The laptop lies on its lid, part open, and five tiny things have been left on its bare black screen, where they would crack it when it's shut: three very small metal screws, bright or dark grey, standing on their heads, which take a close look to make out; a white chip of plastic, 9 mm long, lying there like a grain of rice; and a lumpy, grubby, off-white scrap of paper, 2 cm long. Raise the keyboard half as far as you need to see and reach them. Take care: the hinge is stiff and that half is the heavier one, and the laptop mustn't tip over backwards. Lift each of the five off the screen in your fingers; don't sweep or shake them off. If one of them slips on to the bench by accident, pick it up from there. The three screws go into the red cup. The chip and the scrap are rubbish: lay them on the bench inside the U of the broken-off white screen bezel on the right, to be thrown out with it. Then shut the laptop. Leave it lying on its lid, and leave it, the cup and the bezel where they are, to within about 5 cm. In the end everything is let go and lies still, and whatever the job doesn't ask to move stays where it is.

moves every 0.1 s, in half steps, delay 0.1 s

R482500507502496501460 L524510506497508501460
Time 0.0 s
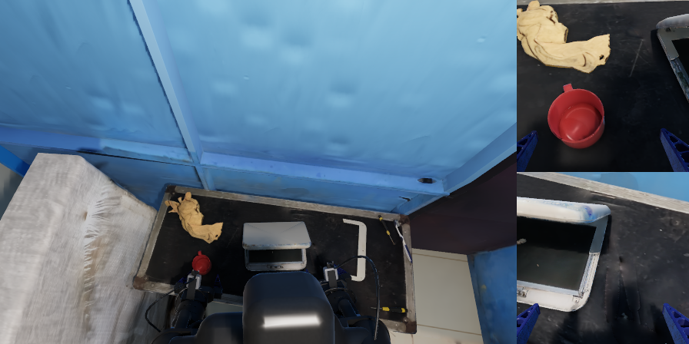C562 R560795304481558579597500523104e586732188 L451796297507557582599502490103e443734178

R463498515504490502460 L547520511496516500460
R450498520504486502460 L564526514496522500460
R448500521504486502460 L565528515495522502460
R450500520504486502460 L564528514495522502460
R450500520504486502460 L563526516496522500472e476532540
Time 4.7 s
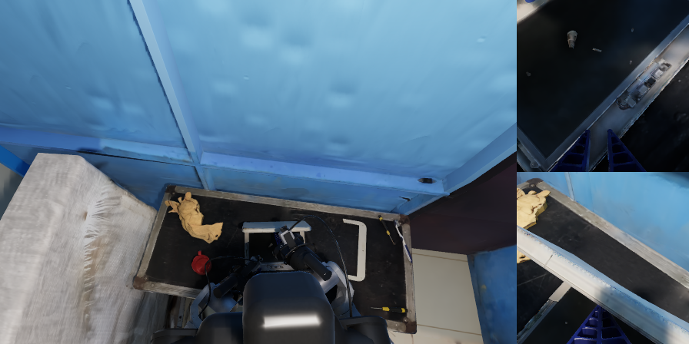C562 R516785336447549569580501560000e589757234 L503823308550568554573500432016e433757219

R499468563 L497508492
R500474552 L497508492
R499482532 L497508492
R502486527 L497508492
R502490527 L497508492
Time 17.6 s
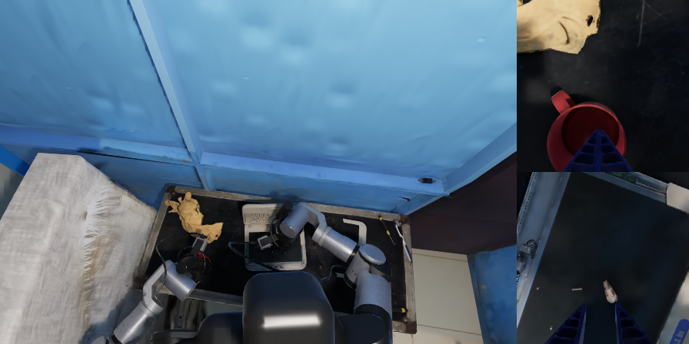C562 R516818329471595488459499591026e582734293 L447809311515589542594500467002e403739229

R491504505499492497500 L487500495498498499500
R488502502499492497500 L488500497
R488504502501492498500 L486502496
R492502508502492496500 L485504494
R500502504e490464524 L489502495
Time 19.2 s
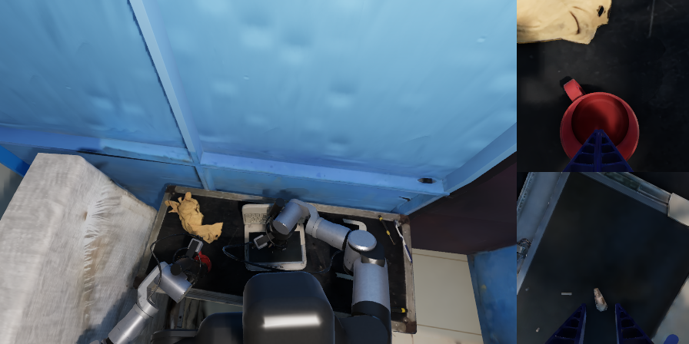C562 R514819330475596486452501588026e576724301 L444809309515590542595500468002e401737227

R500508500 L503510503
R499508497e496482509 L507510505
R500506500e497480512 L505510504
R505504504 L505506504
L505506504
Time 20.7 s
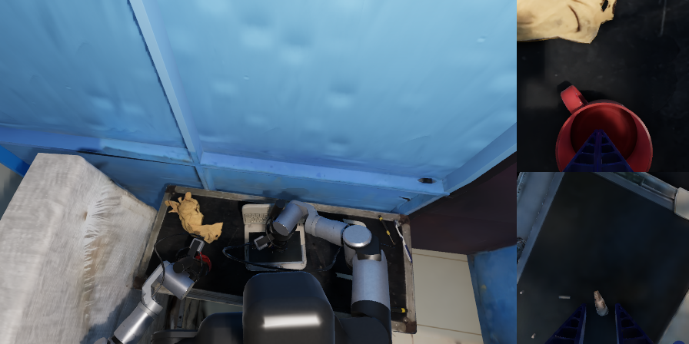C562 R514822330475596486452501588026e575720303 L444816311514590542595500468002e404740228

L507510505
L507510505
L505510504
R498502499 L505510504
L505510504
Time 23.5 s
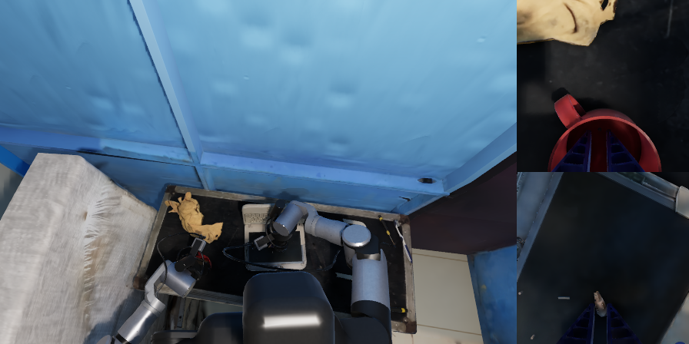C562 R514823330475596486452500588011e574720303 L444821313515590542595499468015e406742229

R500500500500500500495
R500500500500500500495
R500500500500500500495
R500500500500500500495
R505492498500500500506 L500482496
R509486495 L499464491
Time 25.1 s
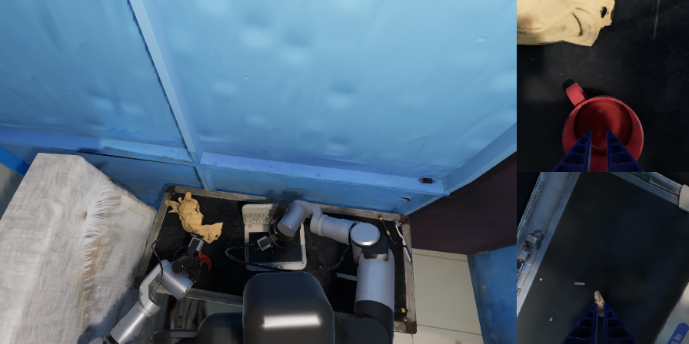C562 R517818329475596486452500588008e580716304 L444810310514590541595500468015e402737228

R504496500 L502490496
R503496499 L502496496
R502498501
hold
hold
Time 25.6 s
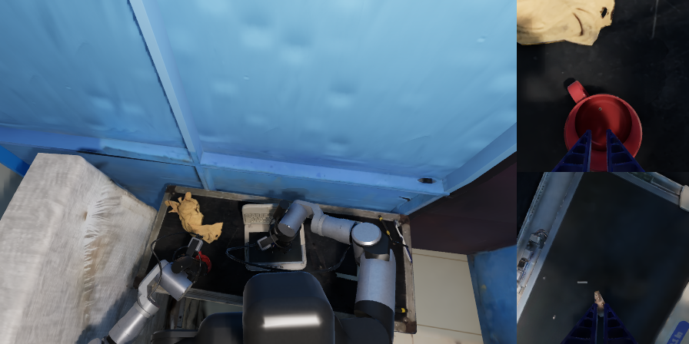C562 R518817329475596486452500588008e581716303 L443809310514590541595500468015e402737228

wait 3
R521500502501508503500 L521500502
R542500503501516503500 L540500504503504499500
R563504501499526502500 L563500505503508497500
R565504500498528504500 L568504505503508499500
R553504499498522504500 L555502504501506498500
R552502500500522504500 L555504504501506498500
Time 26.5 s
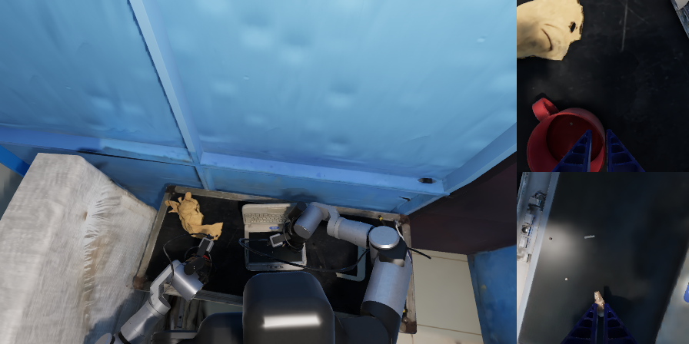C562 R531817330471595491468499595008e593714300 L454809311516589542593500464015e406742231

R560500502500526504500 L560506506503508499500
R555502499499522502500 L554508501502508496500
R550502500500524504500 L551510502503506499500
R560502502500528504500 L559512505503506499500
R556504500499522502500 L556510502501506498500
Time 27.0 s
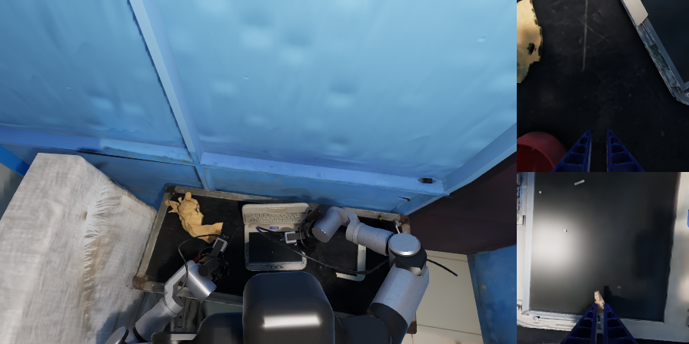C562 R545817331467594498490498599008e604712294 L468811312519588543591500459015e412748234

R548502499500522504500e537502468 L549510503502506501500
R560502502500528504500e542500462 L559512504503508499500
R556504500499524502500 L553510503501506498500
R550502500500524504500 L550508504501506498500
R560500502500528504500 L559510504503506499500
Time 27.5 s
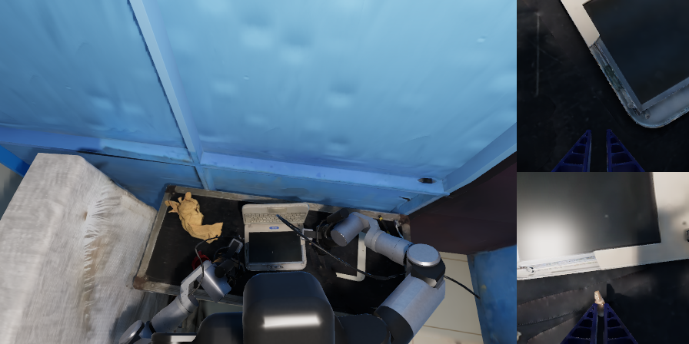C562 R559818332465594506511497599008e614710286 L481813313522587544589500455015e421753238

R556502500499522502500 L553510503503506499500e540520508
R551502502500522504500 L553510503501508498500
R564502503500528504500 L559512505500508500500
R560504502499524502500 L551508502502506501500
R553502503499524502500 L551508502503506499500
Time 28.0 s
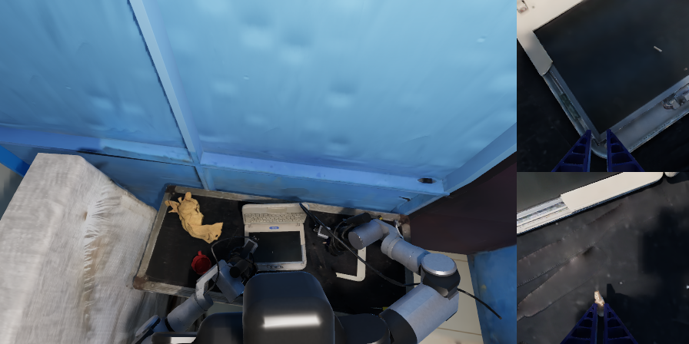C562 R574818333465592514533498595008e620707279 L494815314526586544586500450015e430757242

R563502505501528503500 L559512504503506499500
R559504504501524503500e517502470 L553508503503506499500
R556504502499522502500e516504472 L551510502501506498500
R556502502498524504500 L552510505503506499500
R558502501501524503500 L551508502503508499500
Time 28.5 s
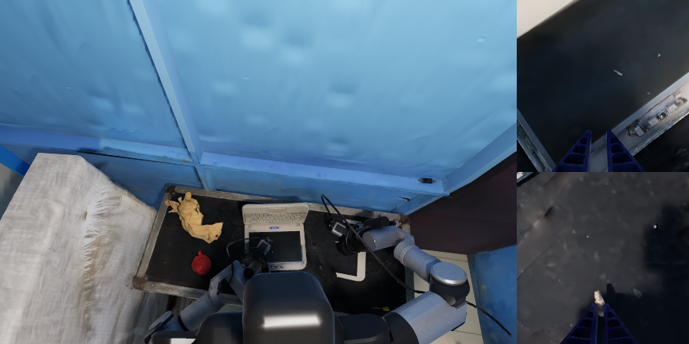C562 R588818334466592521552499586008e624707273 L507817314529585544584500446015e437759244

R532502501502514501500 L528506501
R526502500500510500500 L523504503
R527500503499512502500 L527504503500504500500e508496527
R530500502499512502500 L530504502e505494530
R523500501500510500500 L518504503
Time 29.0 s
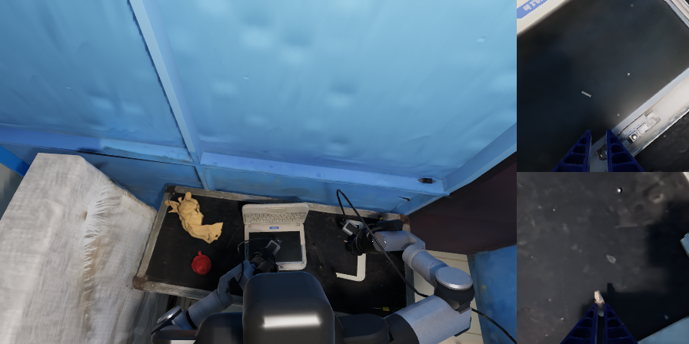C562 R597819334468591526562500578008e626706270 L515819315531585543582499443015e442759248

R520502500500508500500 L517502501
R516502498500506500500 L517500501502502501500
R513502499500506500500 L513502501e497494518
R513500501502506501500 L513502501e495492522
R513500501501506503500e503508488 L510502502502504501500
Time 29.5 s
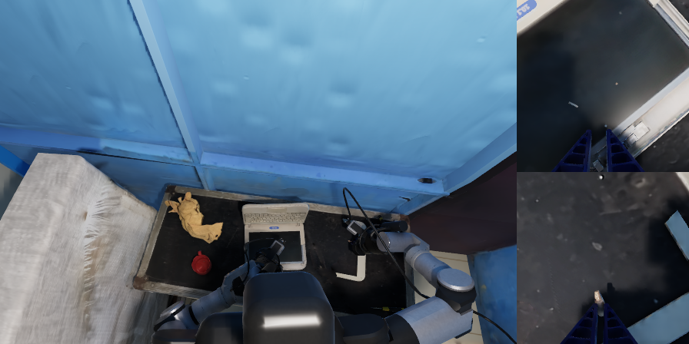C562 R601819335469591528566500575008e626706269 L519819315531584544582500443015e443759251

R515500500499506502500 L511504500
R506502501 L506502501
L506500501
R497502497 L504500500e495496511
Le495496511
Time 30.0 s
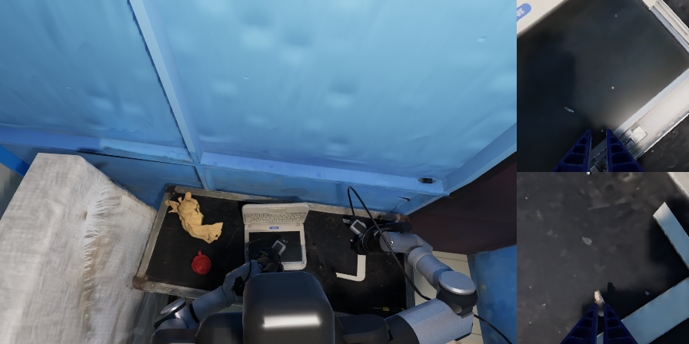C562 R603819335469591529569500573008e627707268 L520820315532584544581500442015e443758253

hold
hold
hold
R498510499 L502508501
R499516502 L504516502
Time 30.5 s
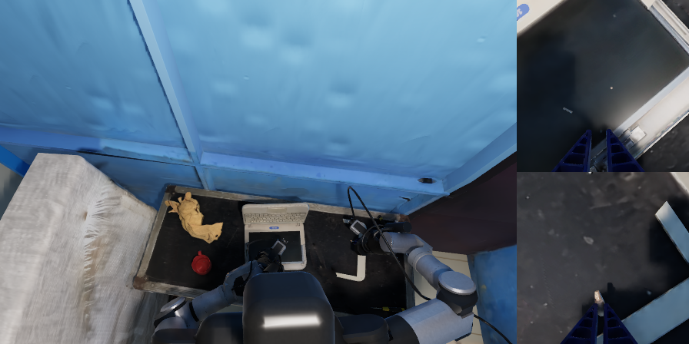C562 R603819335469591529569500573008e627707268 L520820315532584544581500441015e443758254

R500514500 L504514500
R502512501 L502508496
R500512500 L502504496e490494513
R498512499 L499504497e488492517
R500512500 L497502501
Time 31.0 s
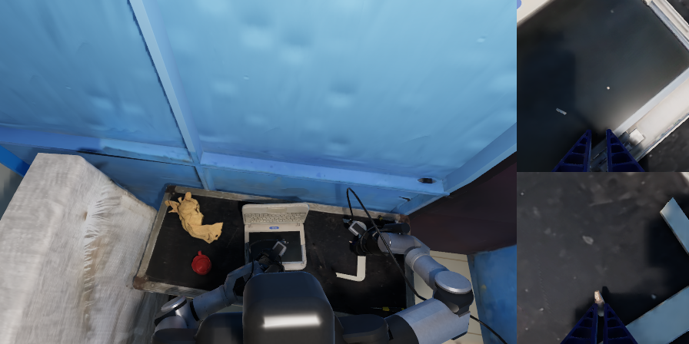C562 R603822335469591529569501573008e626710269 L521822315532584544581500442015e443758255

R500514500
R500514500 L498502499
R500508500
R503504499
Re501508492 Le493494510
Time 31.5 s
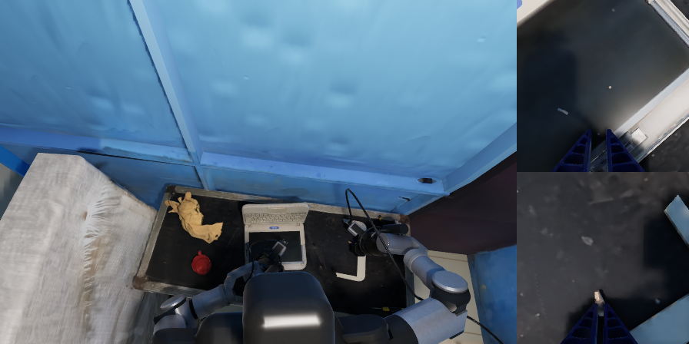C562 R602824335469591529569501573008e625712269 L521823315532584544581500441015e442757256

Re501508492 Le493496510
hold
hold
hold
hold
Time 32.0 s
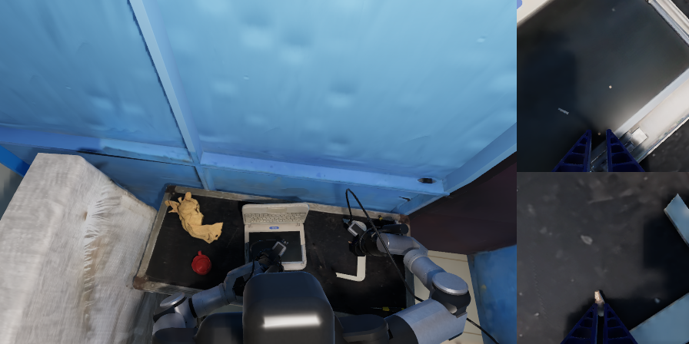C562 R602824335469591529569501573008e625713268 L520823315532584544581500441015e442757257

R501502498501500498516 L500502500500500500495
R501502498500500500516 L500502500500500500495
R498500499500500500511 L500500500500500500495
L500500500500500500495
R497498503 L500500500500500500495
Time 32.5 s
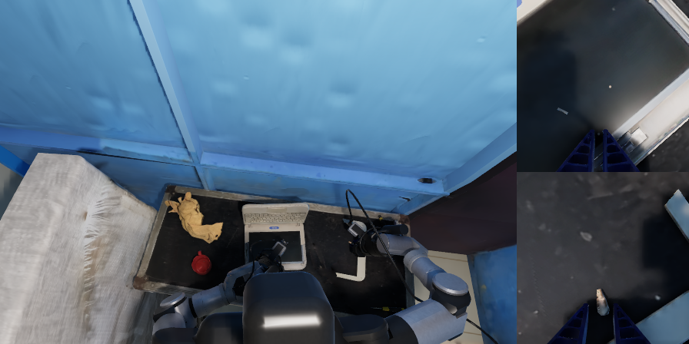C562 R603825334469591529569500572023e625713268 L521823315532584544581500441007e441756257

L500500500500500500495
hold
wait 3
R500488500 L494490499500500500506
R500478500 L489482500
R500464500 L484470502
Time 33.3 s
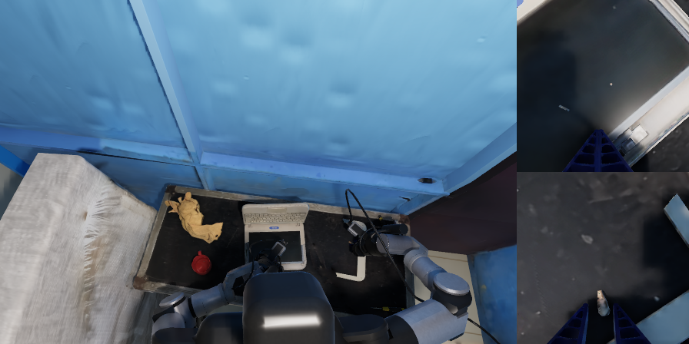C562 R603823335470591529569500572023e626711268 L520822315531584544581500441002e441756257

R499458497 L481464503
R498474499 L490476504
R496492500 L498490504
hold
hold
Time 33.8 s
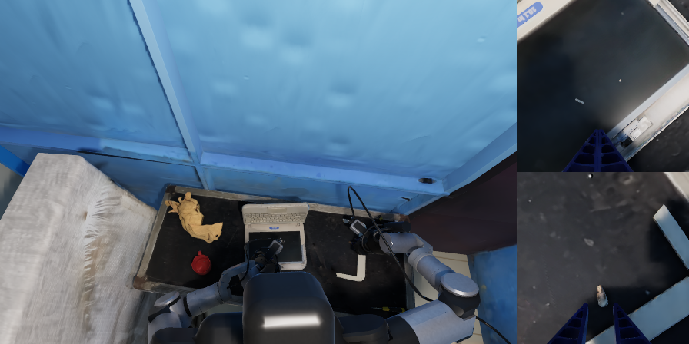C562 R603817335470591529569500572023e627706267 L517817315532584544581500441002e437755258

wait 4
R473500497500502500495 L477496499500498500500
R446502494500506500495 L453494498497496501500
R427502488497506501495 L440494494497492503500
R425502488498504499500 L441492495497492501500
R422502489500504500500 L440492492497492501500
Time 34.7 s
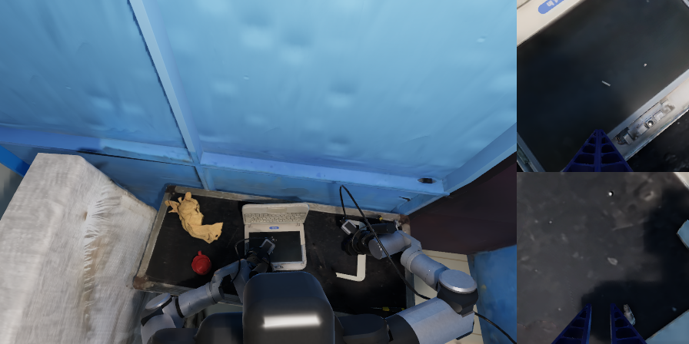C562 R593817334472591530573500569018e627706269 L508816315529585544583500444002e431754256

R447502491 L462496497
R450502490497502501500 L465496496498496499500
R441502490498506499500 L450494494498494499500
R419502487499506502500 L435494494497492501500
R449500491 L466496494
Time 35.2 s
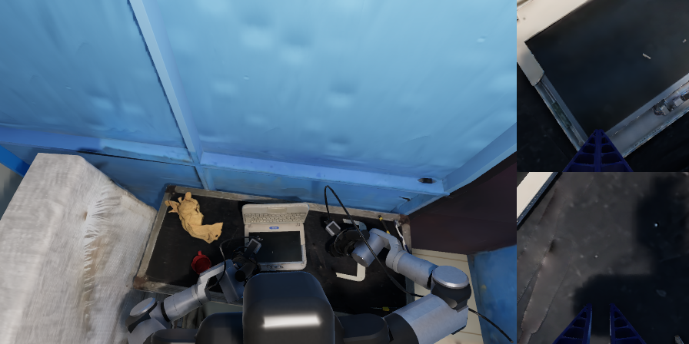C562 R578818332474592531576500565017e624709272 L495814314526586544586500448002e422751252

R450502490498502499500 L464494498497494501500e483496480
R443504491498506499500 L453492493497494501500e474492474
R418500489499506502500e476548510 L435494494497492501500
R453500493e484534502 L463496495
R450502490497504501500 L462496497499494502500
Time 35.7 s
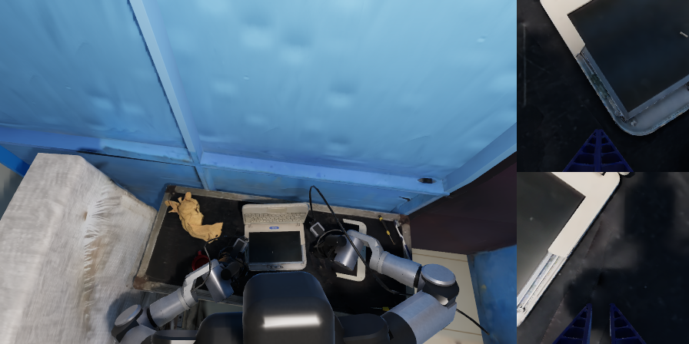C562 R563818330476592531579500561017e620716275 L483812313523587543588500453002e414747247

R443504491498508499500 L451494492497494501500
R420500490499506502500 L437494495497492501500
R453500493 L462494497
R452500495498504499500 L463496495498494499500
R440502492499508497500 L453494493497494501500
